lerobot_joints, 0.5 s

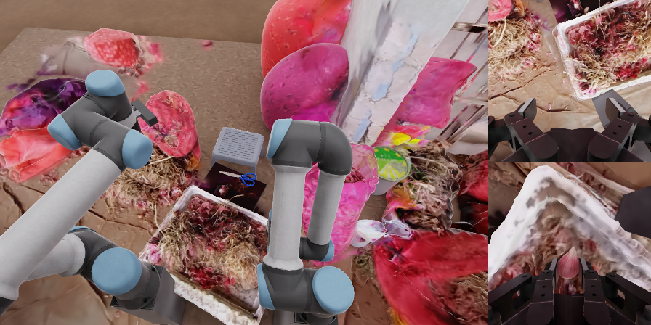R joints -180 -35 155 -210 -90 73, 253 -168 426, 0 0 -100, -96 -28 0, 24. L joints -203 -117 116 -90 -89 19, 330 309 904, 2 1 -100, -67 -75 -2, 85. Camera -171 -45 1630, 57 2 -82, 8 -100 3
{"right_j1.pos": -180.3, "right_j2.pos": -35.3, "right_j3.pos": 155.3, "right_j4.pos": -209.9, "right_j5.pos": -90.1, "right_j6.pos": 73.5, "right_grip.pos": 28, "left_j1.pos": -203.1, "left_j2.pos": -117.3, "left_j3.pos": 116.4, "left_j4.pos": -89.7, "left_j5.pos": -89.0, "left_j6.pos": 18.7, "left_grip.pos": 100}

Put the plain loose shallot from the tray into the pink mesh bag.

{"right_j1.pos": -185.1, "right_j2.pos": -79.1, "right_j3.pos": 152.7, "right_j4.pos": -163.7, "right_j5.pos": -89.9, "right_j6.pos": 62.8, "right_grip.pos": 0, "left_j1.pos": -203.1, "left_j2.pos": -117.3, "left_j3.pos": 116.4, "left_j4.pos": -89.7, "left_j5.pos": -89.0, "left_j6.pos": 18.7, "left_grip.pos": 100}
